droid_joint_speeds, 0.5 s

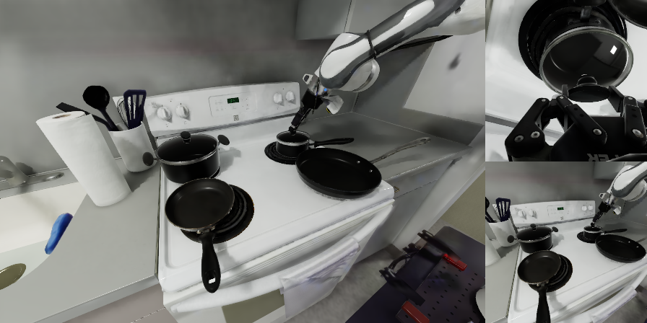R joints -26 15 30 -113 7 148 -33, 691 49 126, 35 19 -92, -47 88 1, 63. Camera 185 567 407, 75 -38 -55, -48 -88 -4

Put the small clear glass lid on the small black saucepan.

[-0.06, -0.02, 0.05, -0.14, 0.17, 0.22, -0.16, 0.75]
